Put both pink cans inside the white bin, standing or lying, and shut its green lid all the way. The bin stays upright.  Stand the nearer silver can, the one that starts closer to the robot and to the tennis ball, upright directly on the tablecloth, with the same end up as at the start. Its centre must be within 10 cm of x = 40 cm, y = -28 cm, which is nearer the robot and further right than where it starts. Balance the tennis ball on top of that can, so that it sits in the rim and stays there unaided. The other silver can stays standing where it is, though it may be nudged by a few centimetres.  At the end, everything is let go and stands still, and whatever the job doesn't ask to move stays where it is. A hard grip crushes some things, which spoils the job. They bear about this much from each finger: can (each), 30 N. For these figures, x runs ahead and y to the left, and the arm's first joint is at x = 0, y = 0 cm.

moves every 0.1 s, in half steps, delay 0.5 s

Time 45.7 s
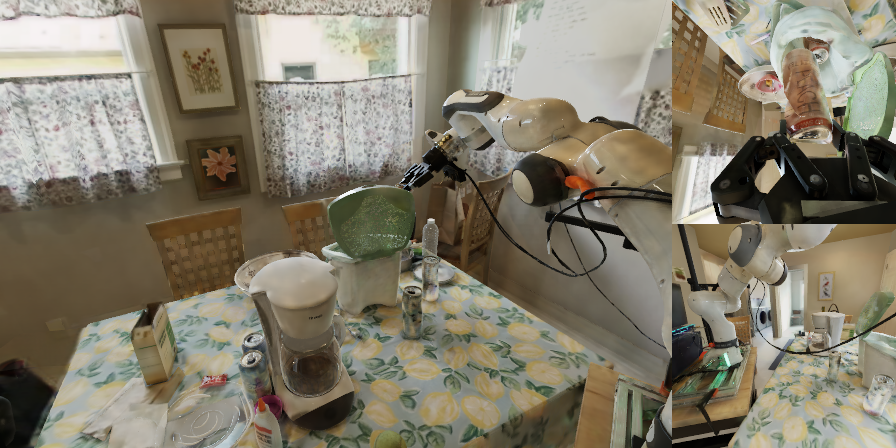C522 R546582512422562491508496400056e608540400

R490574497502494491500
R483580496505494485500
R475588495507492480500
R467590498511492475500
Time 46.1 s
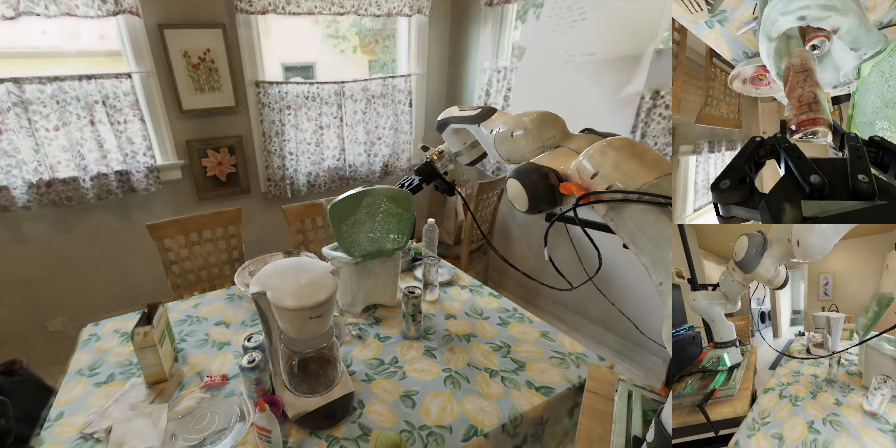C522 R538591510418555486509489401056e606544401

R462590504515494471500
R461584509518494470500
R462578510519492472500
R467574511519492474500
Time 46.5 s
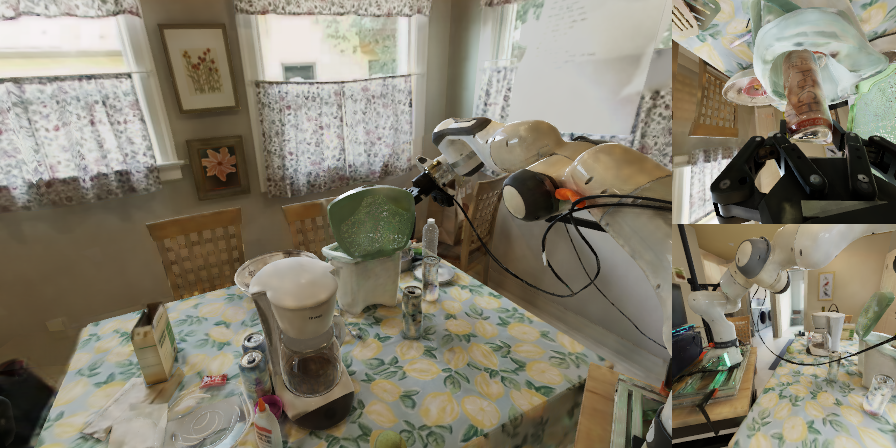C522 R538599508419556483511486402056e606548402

R473572513520490477500
R475572513520488480500
R478574513520486483500
R481566513520488486500
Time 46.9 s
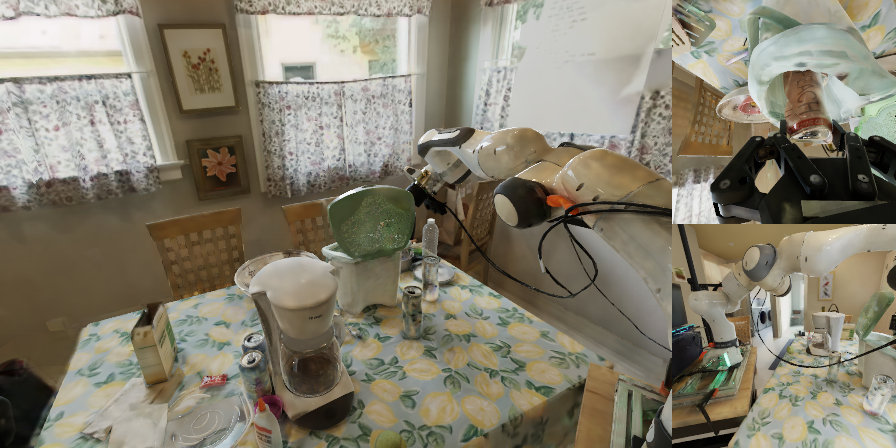C522 R532611505427566481514487402056e600550401

R484560513519488487500e487536502
R490542515516492490500
R491526516512494495500
R494514519510498498500
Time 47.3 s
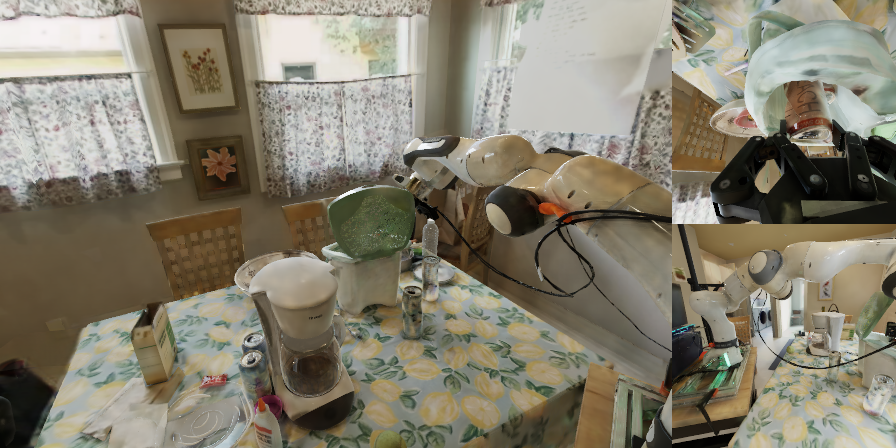C522 R528619504434572482517490402056e596553400

R497510519508498499500
R497510519508498499507
R497510519508498499507
R497512516506500500505
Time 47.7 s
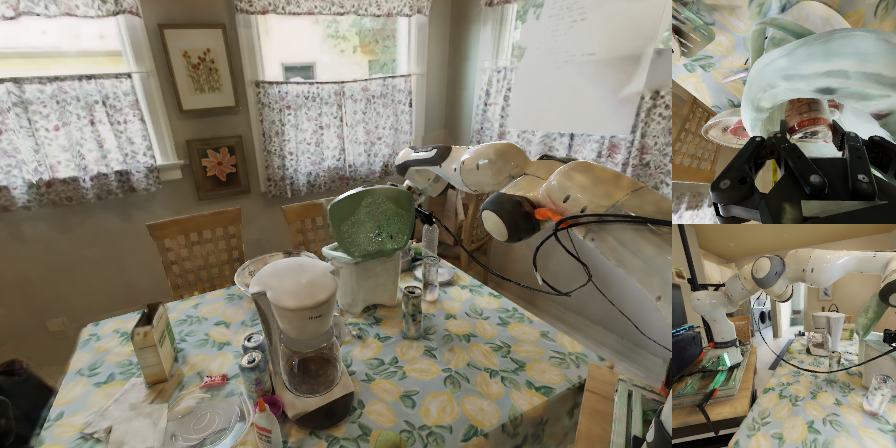C522 R526627503439577482522494403056e594556400

R498510511
R506490511499504502500
R512466510495510506500
R525440511488514511500
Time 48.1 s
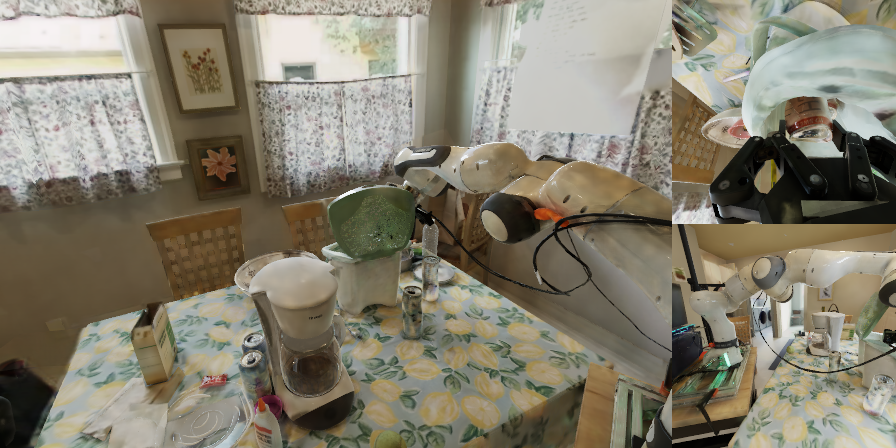C522 R525627504440578483522496403061e594556400

R530420508483518517500
R540400503478518526500
R546386495475516532500
R545376491476512537500
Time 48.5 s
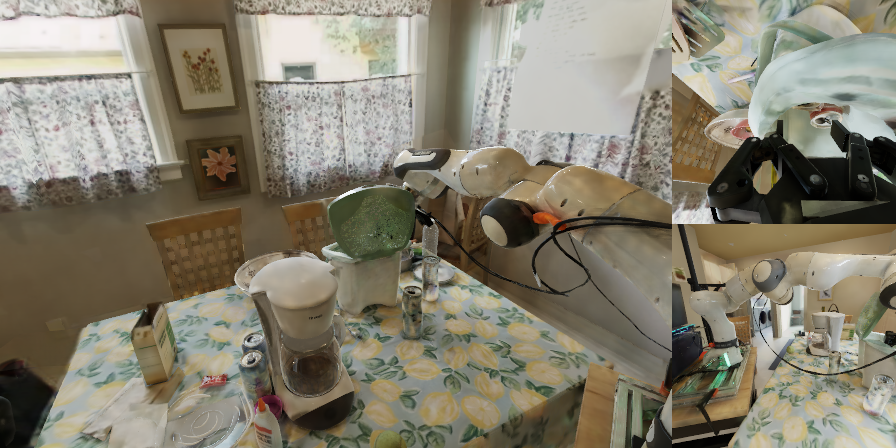C522 R525628505440578484523498403063e594559401

R542370488478510541500
R528366489483508538500
R515364489486508535500
R500382487489508525500
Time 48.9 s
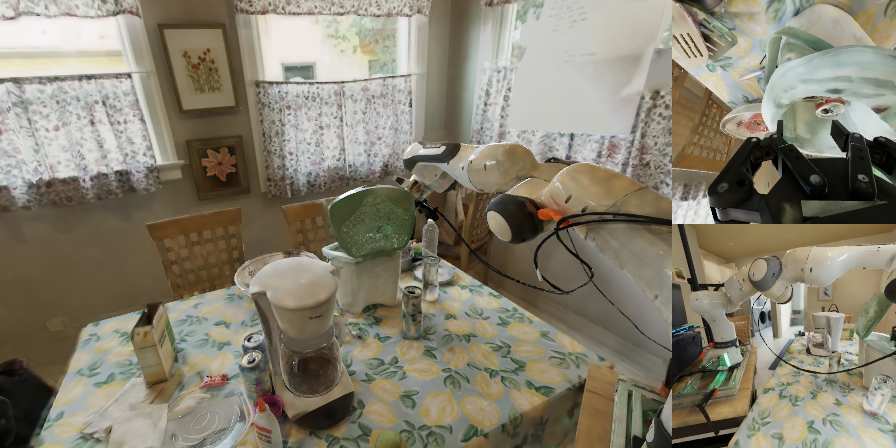C522 R531620510434574487515497401063e599557402

R492400485490506518500
R487434478490504512500
R487460473488502508500
R491476471488500508500
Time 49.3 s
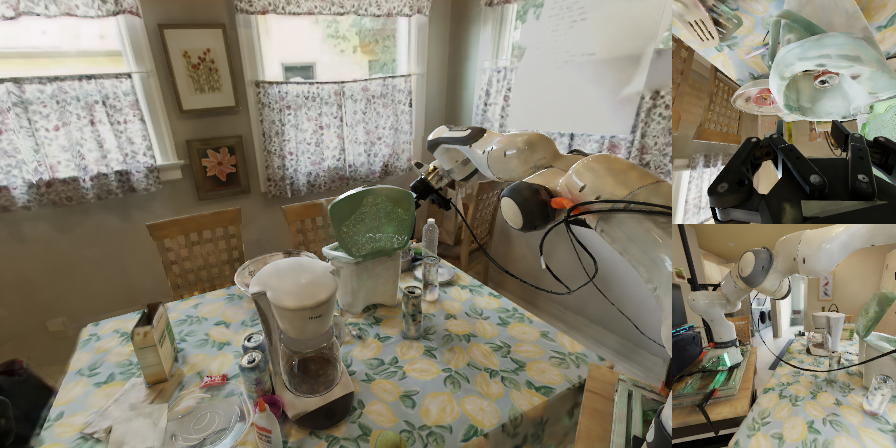C522 R538604514421560488511494401063e606554403

R492484472486500507500
R492484472489500506500
R492482472489500506500
R495486475489500504500
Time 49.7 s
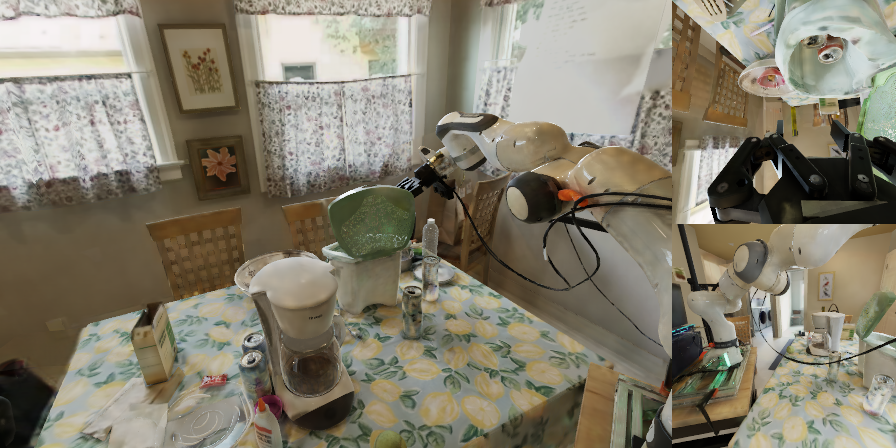C522 R539592516417555491508496400063e609550403

R498498477490500502500
R503512484490500499500
R505524488493502499500
R507530495494502498500e500498500
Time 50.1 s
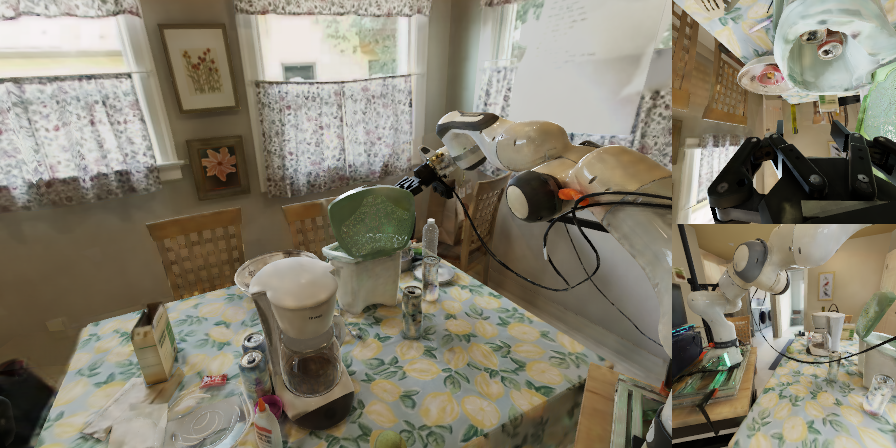C522 R539591515416554491508495400063e608550403

R506524500
R503512503
R502504507
R502498507
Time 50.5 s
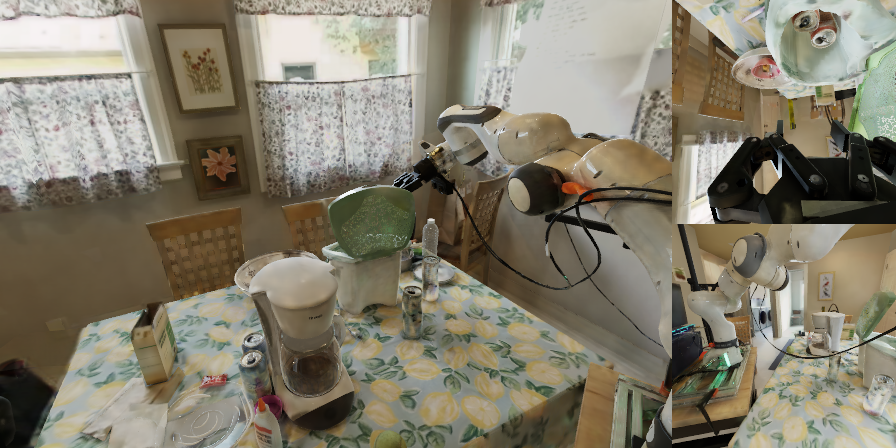C522 R537586512415551489509493401063e608546402

R502498507
R502500507
R502500507
R502502507
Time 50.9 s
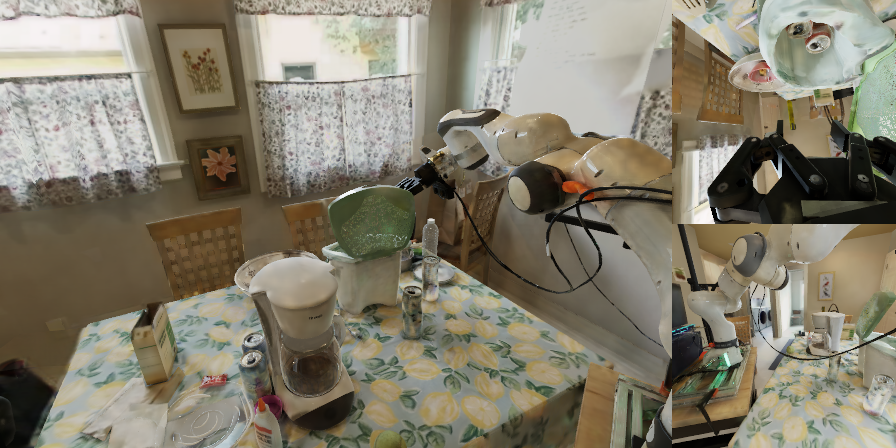C522 R538590511415551487508489401063e608545401

R502502504
R502502504
hold
hold
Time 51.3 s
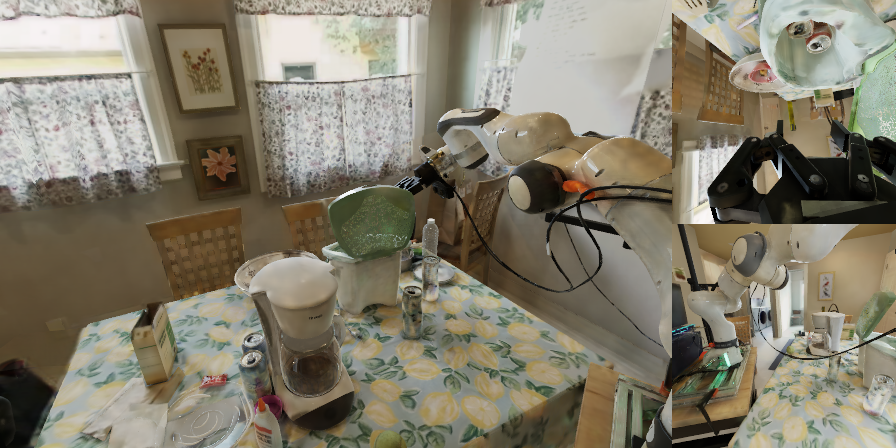C522 R538589511415552488508490401063e608545401

hold
hold
hold
R521494500501498496460
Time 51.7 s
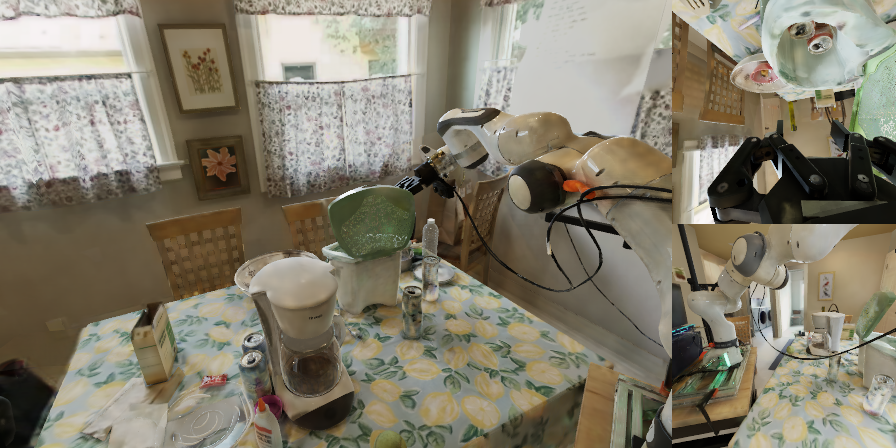C522 R538589512415552488508490401063e608545401

R544488495499498492460
R570480486499498486460
R586472474499498480460
R594464462495498478460
R589460439495500475469
R583458421494502476478
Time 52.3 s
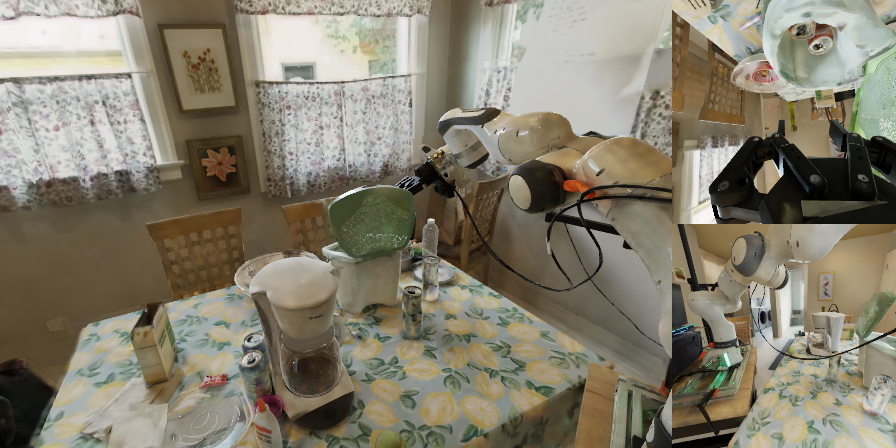C522 R539589512416553489508491401055e608544401

R577462408495504475486
R556470414494502482495
R539472402496506483500
R532478393497510482500
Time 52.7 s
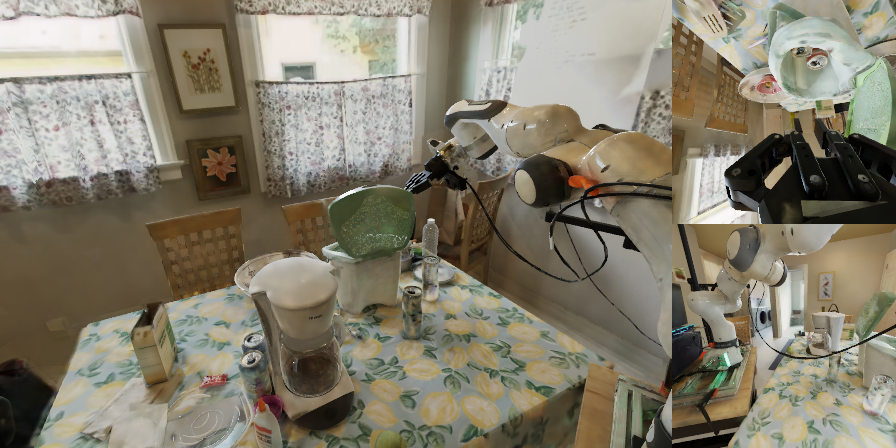C522 R548587513420560490507492401023e611542401

R530482383500512479500
R522484395500510484500
R508482386500512484500
R501486382502514483500
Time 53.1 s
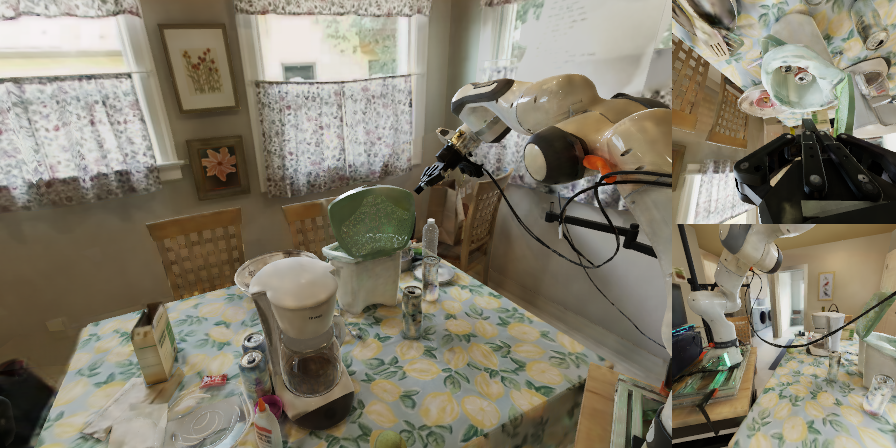C522 R560581506430570491505492400001e610527393

R493490373501518477500
R492492393500516484500
R472500404500518482500
R459510419502520476500
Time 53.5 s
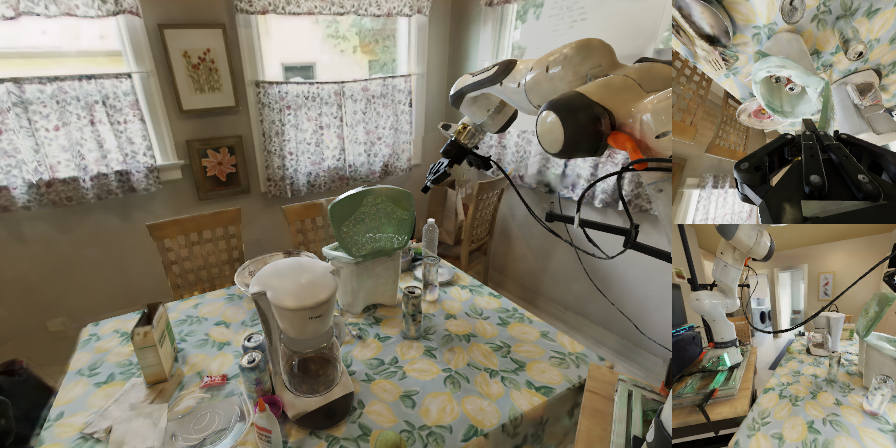C522 R563579496438578494501493400001e607513381

R463516436501520477500
R446520456500516482500
R439522476498514487500
R458522488497514492500
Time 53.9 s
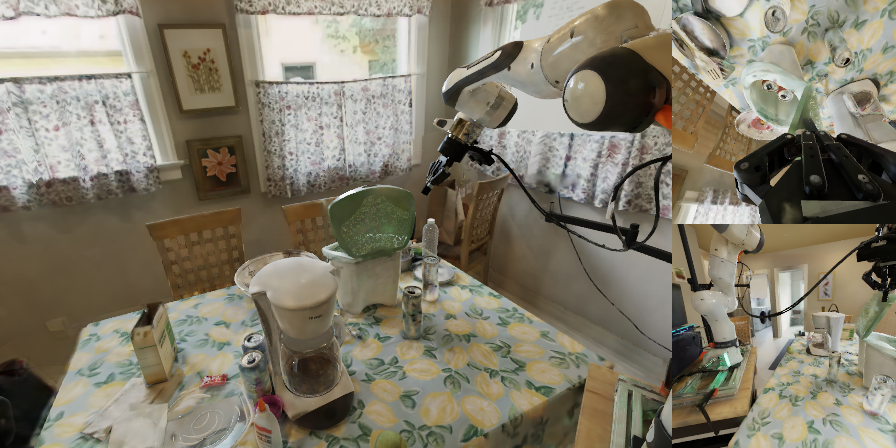C522 R560576485448585499497497400001e606503367

R459524514497512495500
R458528540497510497500
R470524540496508499500
R472528560496508499500
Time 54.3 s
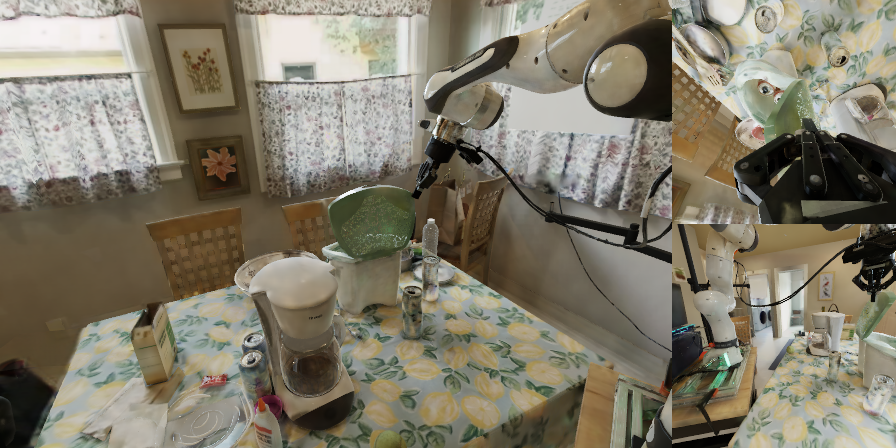C522 R551577479459591505491501400001e605499360

R473530574494508500500
R481524562493508502500
R482534569492508503500
R484540574492506503500
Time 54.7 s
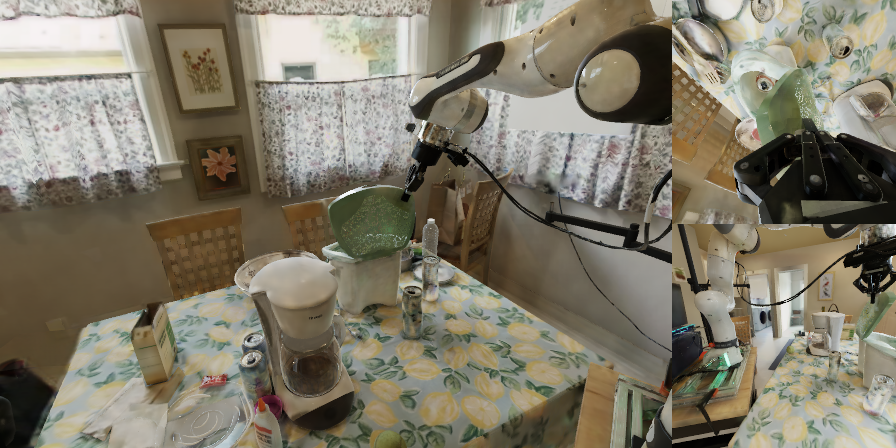C522 R544579479462592506490502401001e601501361

R485540569490506505500
R516532567490504502540
R546522560490504502540
R550508546492502503540e519538548
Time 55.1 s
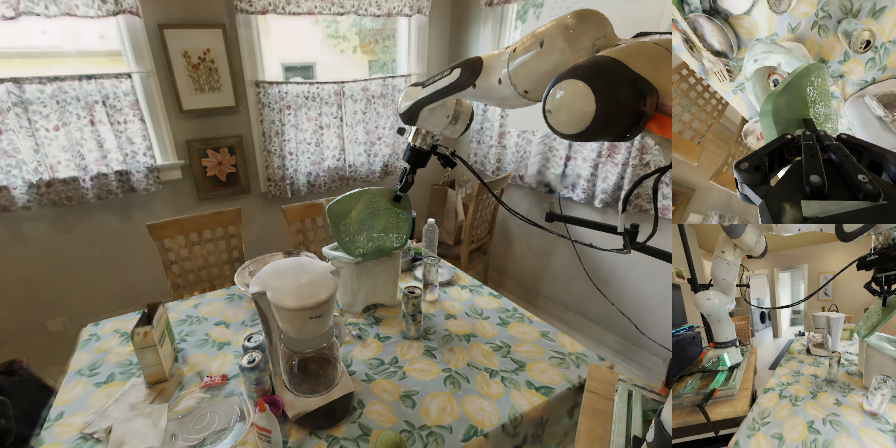C522 R540582488463592508488504401001e596506368

R565492522493502505540
R572482499492502503540
R585476481492502501540
R568476474492502501540
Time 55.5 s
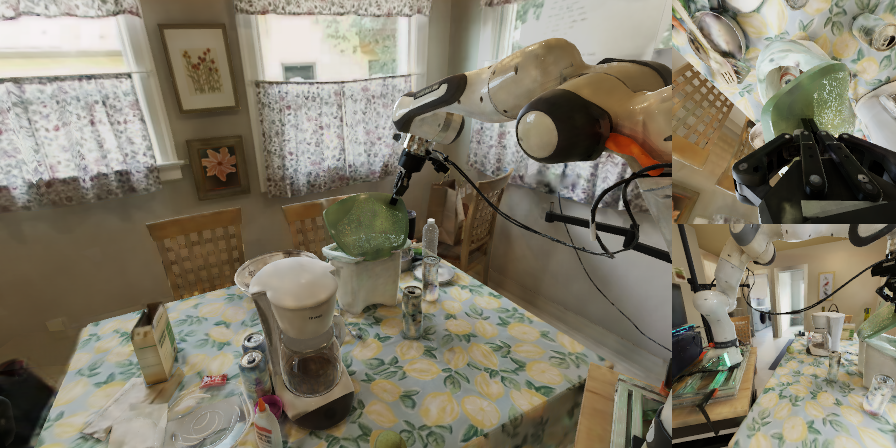C522 R540588498463593508487504401009e593514376

R551488441490508497536
R536504409488514490527
R527516383486520485519
R510524372486526483510
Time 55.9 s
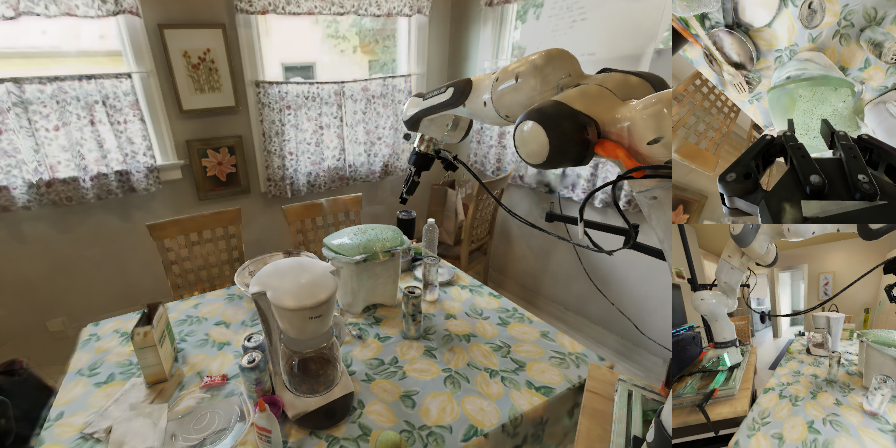C522 R549588504463593509485503401043e596517381

R497528368487530484500
R493532367487532484500
R500528392491526489500
R503530395491526489500
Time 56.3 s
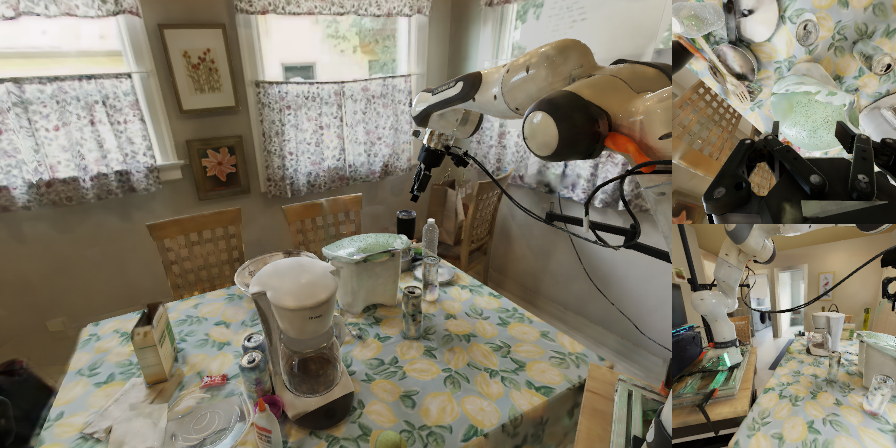C522 R556587501467594508483502401077e598513378

R506532395491528489500
R504534388490530487500
R504528403491526489500
R501530401491526489500
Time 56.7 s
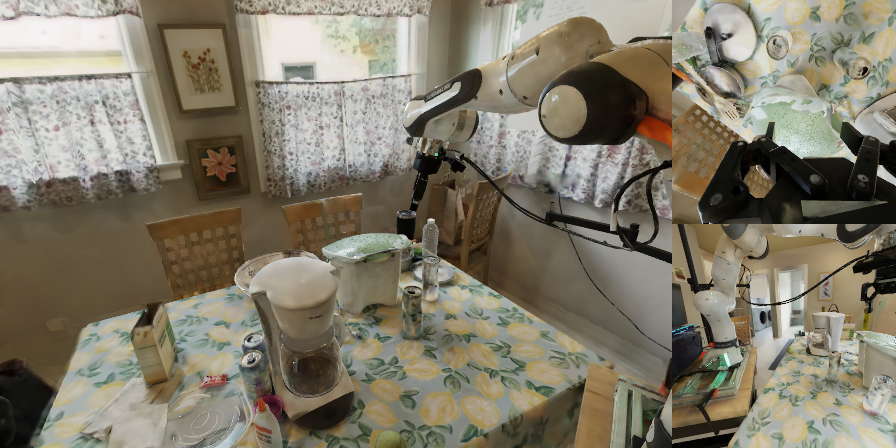C522 R553590487477597507473500404083e597506368

R502532399491528489500
R503538392490530487500
R507532409492526491500
R506546416492524491500
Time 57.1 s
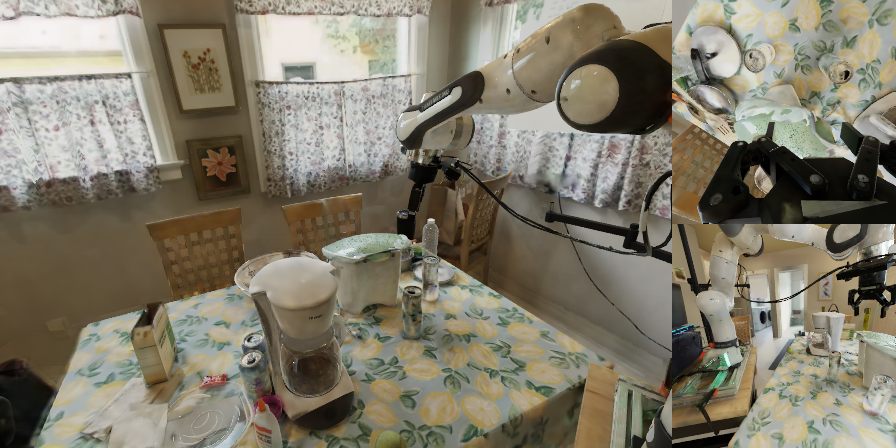C522 R550594476485599506464500407083e597502362

R511560423494522492500
R513574424492522491500
R514564435492520493500
R515564449495516496500
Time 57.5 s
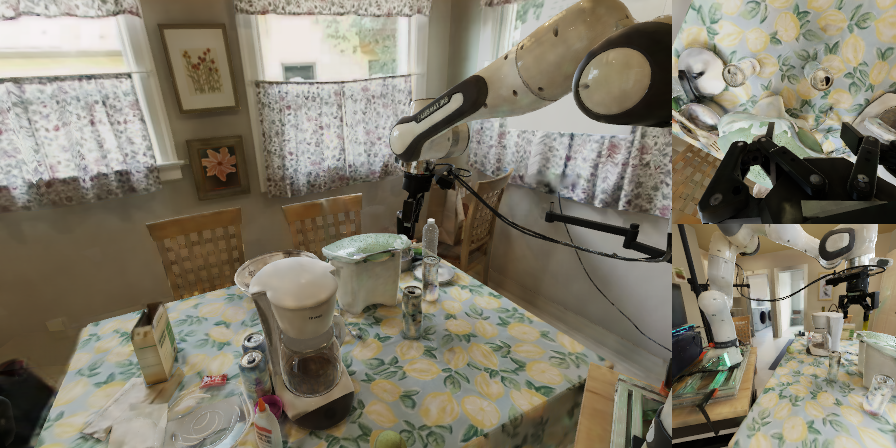C522 R547599465493600504455500411083e597500357

R517562467497514497500
R519562474497512497500
R518560479497510497500
R514556481496510499500
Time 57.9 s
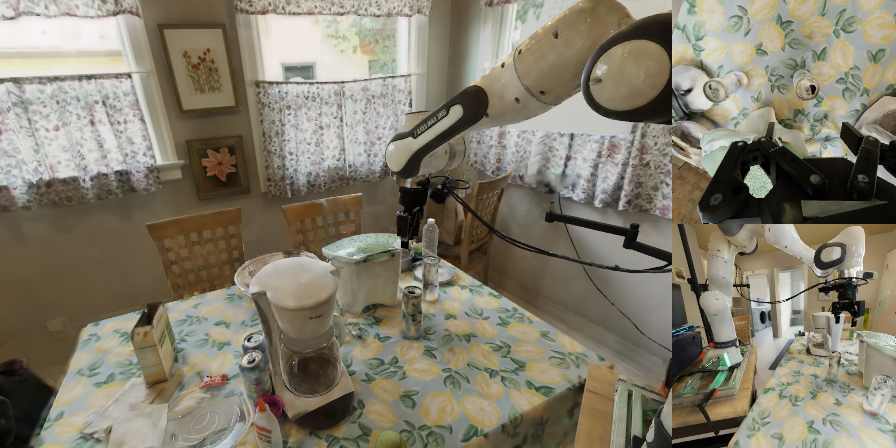C522 R545606456498600502449501414083e597499354

R510544482497510500500
R510538482496510502500
R509532484496510502500
R510532482495510503500
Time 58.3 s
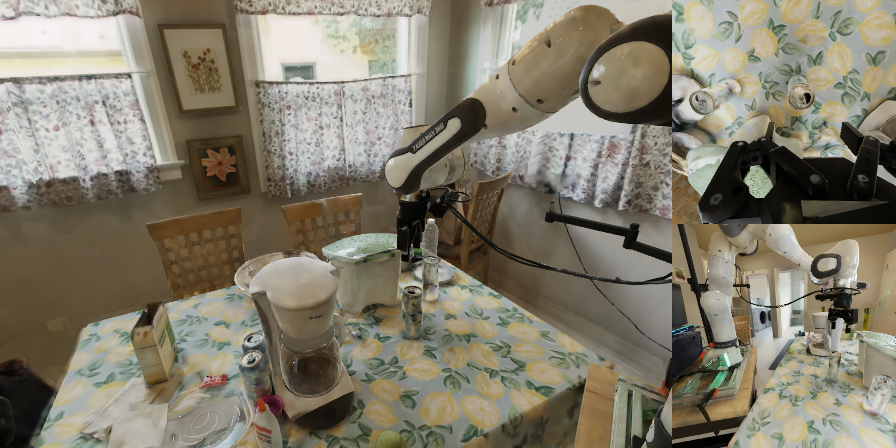C522 R545613452500600501447501415083e595499354

R509532484496510505500
R509534484496510505500
R512530484496510502500
R512524484496508502500
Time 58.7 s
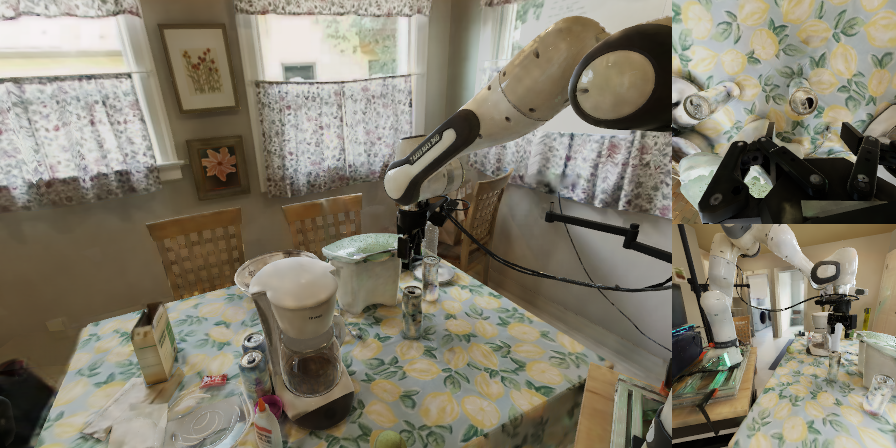C522 R545618452501600502447502415083e593500355

R513518485496508502500
R512514486496508505500
R513512485496510505500
R513512485496510505500
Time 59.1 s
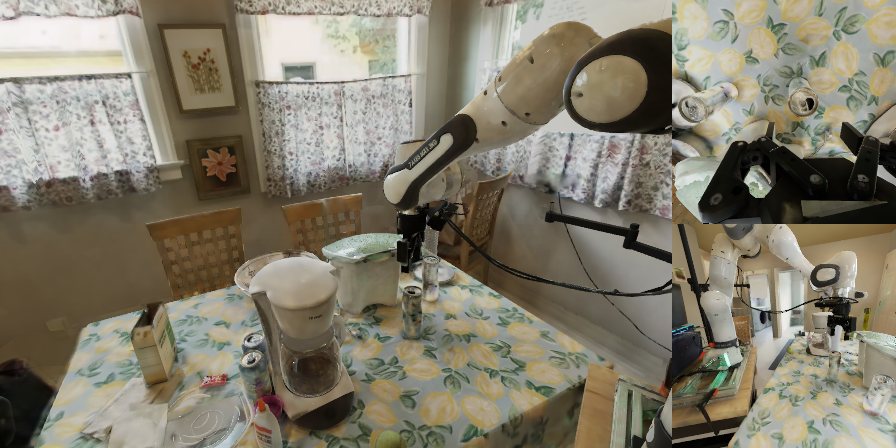C522 R545621452501600502446502416083e592501356

R513512488496508502500
R512506492497506500500
R507500495
R503496497
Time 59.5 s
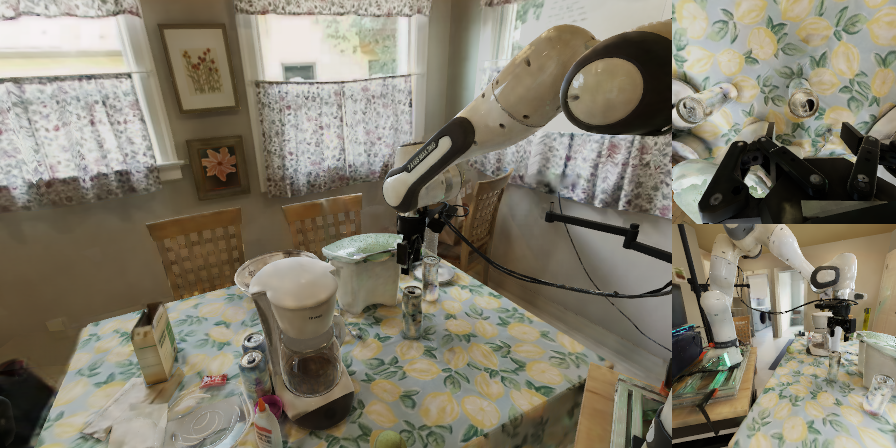C522 R545622452502600502446502416083e592502356

R500496497
R498496496
R498496496
R498496496
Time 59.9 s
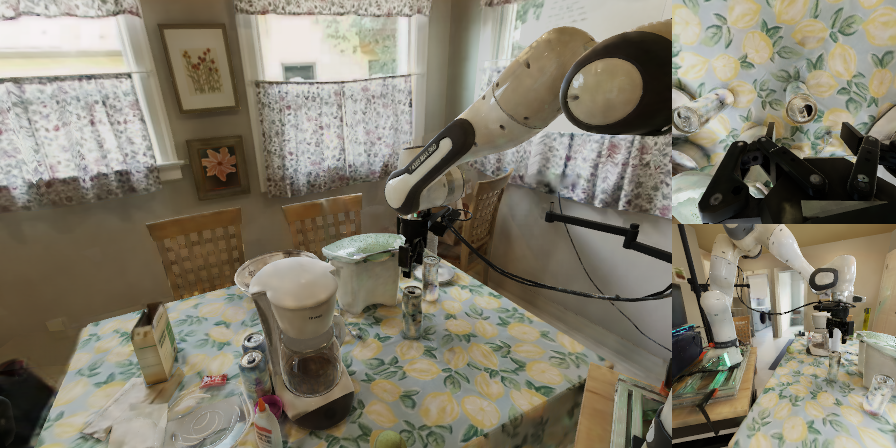C522 R546624450501600500444500417083e592502356

R498496496
R498496496
hold
hold
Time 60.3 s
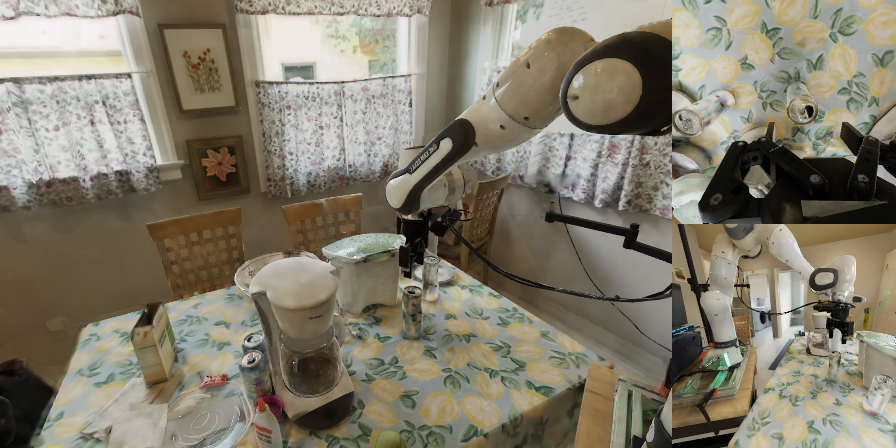C522 R547624450500600500443500418083e592502356

hold
hold
hold
R503518503
R502534504
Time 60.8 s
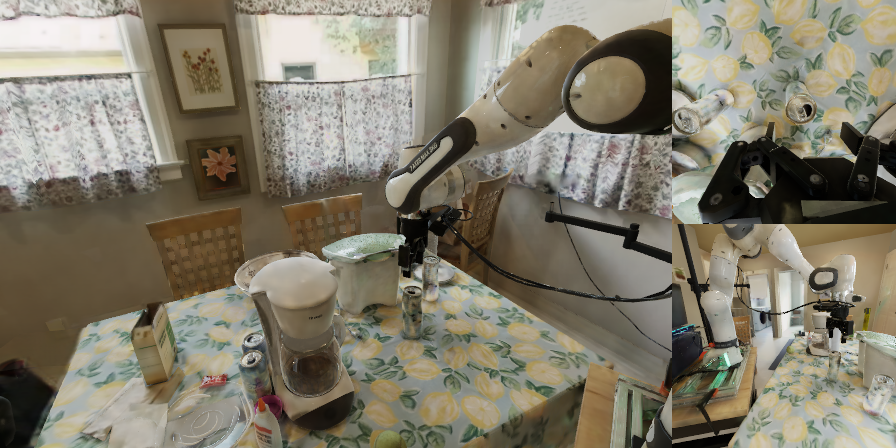C522 R546624450500600500443500418083e592501356

R503556505
R501572511
R498582514
R494582516
R493564518
R493554518
R493546518502494504500
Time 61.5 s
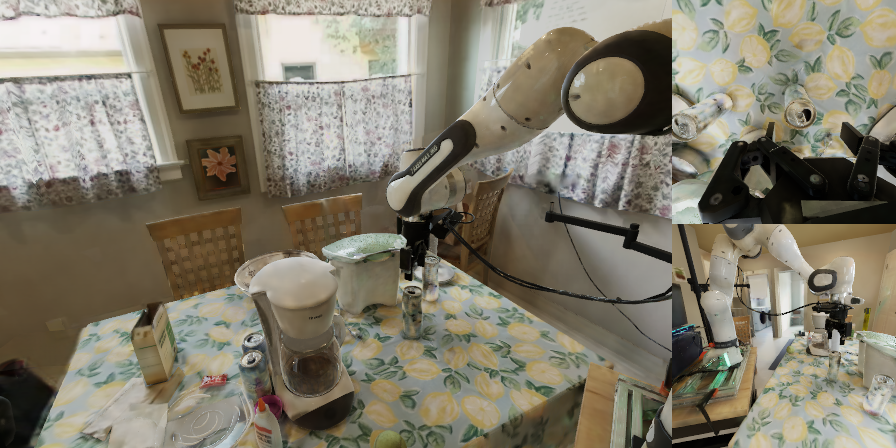C522 R547626449501600499442499419083e591502356

R493542518502494504500
R494540516
R495534515
R495532512
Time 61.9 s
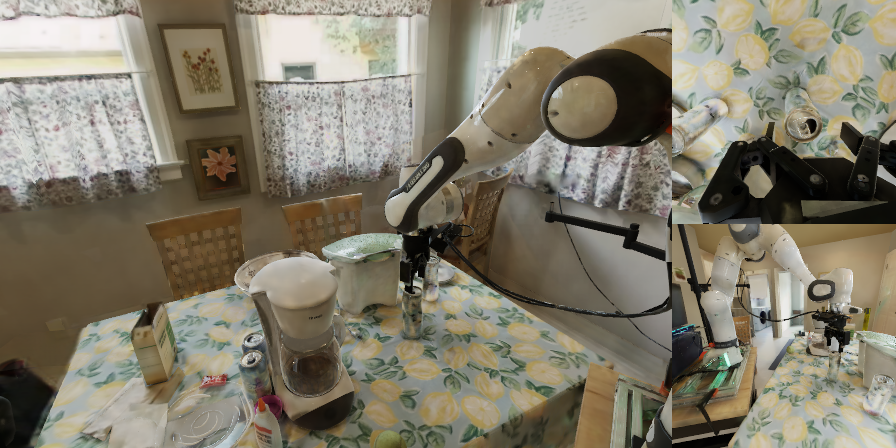C522 R548635448501600499441500419083e588505358

R495532512
R495534509
R496536507
R497532510
